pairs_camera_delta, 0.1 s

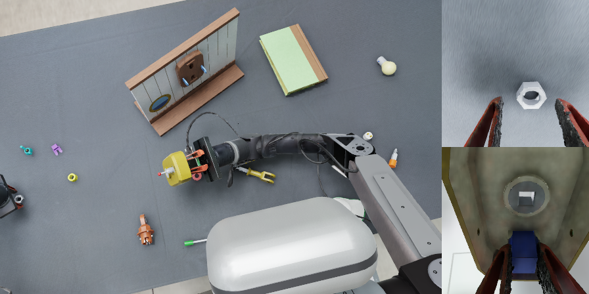R -84 44 814, -74 22 -64, 33 94 -6, 18. L -580 147 1002, 2 24 97, -52 -83 22, 41. Camera 1029, 0 -27 -96

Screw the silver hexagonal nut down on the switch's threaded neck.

R: position x=+0 y=+0 z=+0 grip=-18 | L: position x=+0 y=+1 z=+7 rotation rx=+0.0 ry=+0.1 rz=+0.4 grip=-1
